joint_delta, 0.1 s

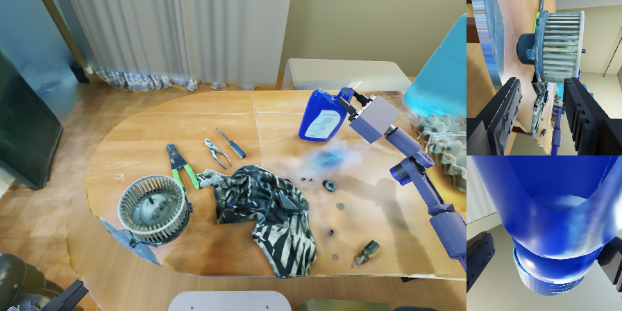R joints -60 59 82 -72 144 50 74, 716 -370 191, 68 68 28, -71 70 0, 63. L joints 142 104 -90 -139 -82 39 9, 202 295 110, 85 -48 -22, 19 -11 98, 26. Base. Head 0 52. Camera 133 0 612, 63 -1 -78, -1 -100 1

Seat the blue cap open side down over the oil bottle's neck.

R487491503485503499503501 L500500500500500500500498 B500500500 E500500
